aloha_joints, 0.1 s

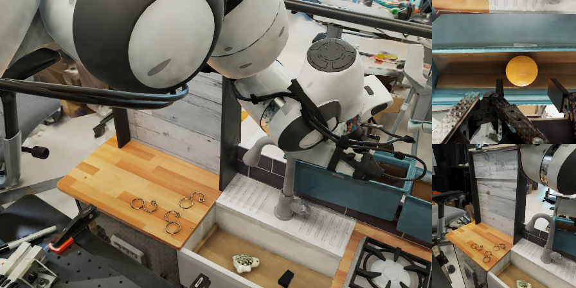R joints -18 50 5 -94 10 174 -32, 766 -183 304, 47 -4 -88, -10 99 -10, 56. Camera 80 -349 882, 61 45 -65, 60 -80 0
[-0.306, 0.881, 0.087, -1.646, 0.166, 3.031, -0.558, 0.63]

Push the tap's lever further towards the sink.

[-0.350, 0.687, 0.127, -1.893, 0.181, 3.075, -0.576, 0.62]
